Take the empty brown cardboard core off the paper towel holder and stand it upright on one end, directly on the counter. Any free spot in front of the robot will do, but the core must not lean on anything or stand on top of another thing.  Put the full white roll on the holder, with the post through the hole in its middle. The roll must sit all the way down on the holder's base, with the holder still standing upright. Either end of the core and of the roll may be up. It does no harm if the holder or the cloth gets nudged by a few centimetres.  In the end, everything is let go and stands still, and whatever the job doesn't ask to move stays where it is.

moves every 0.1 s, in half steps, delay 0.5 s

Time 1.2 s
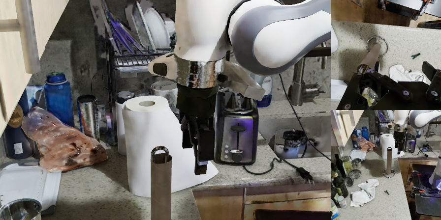C524 R512606424499600504521504402088e631514417

R460494547499498502500
R465496542
R468496537
R471496532
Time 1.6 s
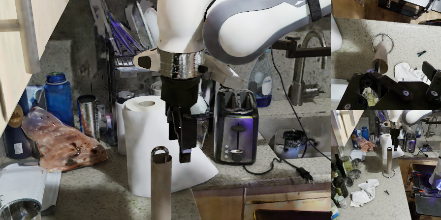C524 R506606433501600502521502402088e623512419

R473494528499496502500
R473494528
R473494528
R475496525
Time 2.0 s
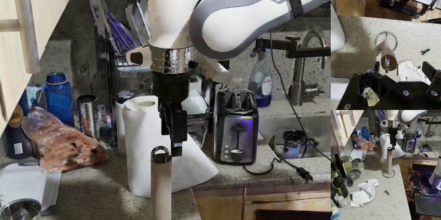C524 R502606438501600501521501402088e618512419

R479496518
R483496514
R485496510
R486494508
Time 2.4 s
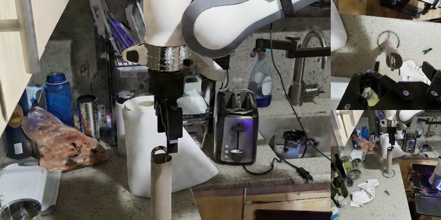C524 R500606441501600501522501402088e616511420

R489496508
R493498505
R495500502
hold
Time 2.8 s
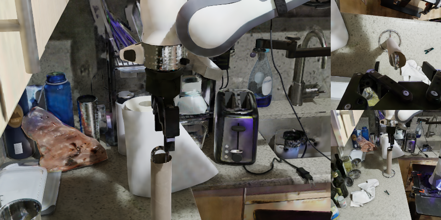C524 R499606443501600501522501402088e614511420

hold
hold
hold
hold
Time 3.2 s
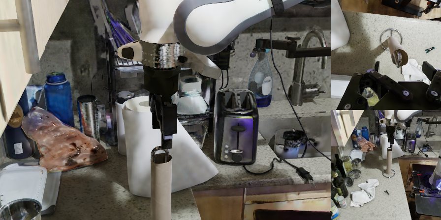C524 R498605444500600501523501403088e613511420

hold
hold
R501518494498502499500
R501538489498504499500
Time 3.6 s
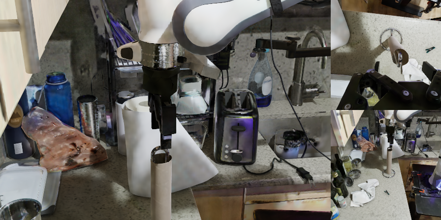C524 R497605444500600501523501403088e613511420

R501562487498508499500
R503580486500510500500
R506580490501510498500
R508572490501510498500
R507558492500508500500
R507546492502506501500
R508530493502504501460
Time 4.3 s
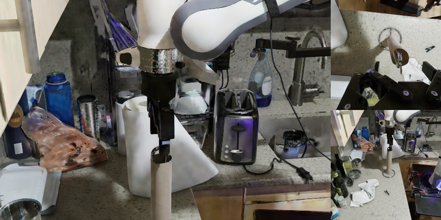C524 R496609443500600499522500402088e611511420

R510518494502504501460
R509510496502504501460
R507506495502504501460
R509506496500504500460
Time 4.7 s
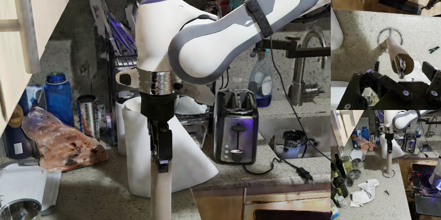C524 R496619443501600499519499402088e607511421

R510506494500504500460
R509506496500504500460
R509506496500502500460
R509506496500502500460
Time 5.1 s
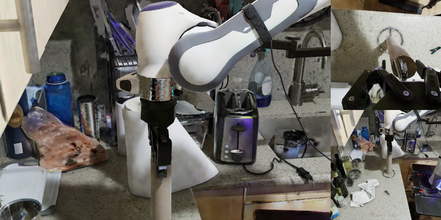C524 R496622443500600500519499402059e606511421

R509506496
R509506496
R509506496
R509506496
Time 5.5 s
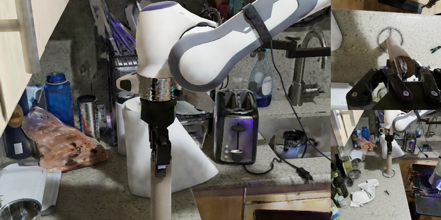C524 R496622443500600499518499402047e606511421

R506486497
R504468500
R502442501
R501416503
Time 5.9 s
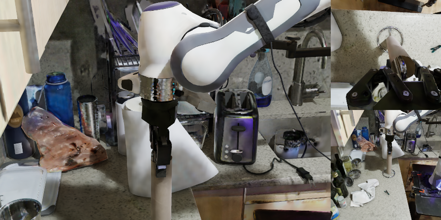C524 R496622443499600500517500401047e607511421

R496384503
R493364505
R489354508
R489352508
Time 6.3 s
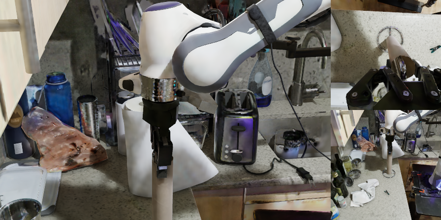C524 R497622442499600499517500401047e608511421

R489348508
R489346508
R489342508
R489338508
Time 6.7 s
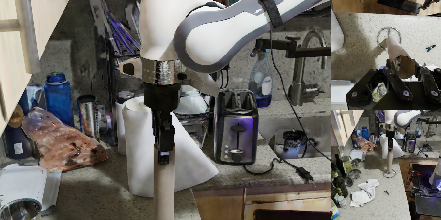C524 R498611441500600499517499401047e612511420

R492338507
R492338507
R491338504
R491338504
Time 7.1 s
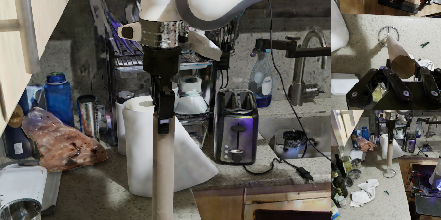C524 R497593442499600499517499401047e616511420

R489340503
R485344503
R482366504
R480384503
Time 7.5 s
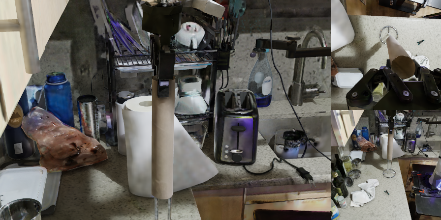C524 R497573442499600499517500401047e616511419

R481420501
R484446500
R486466501
R489474499
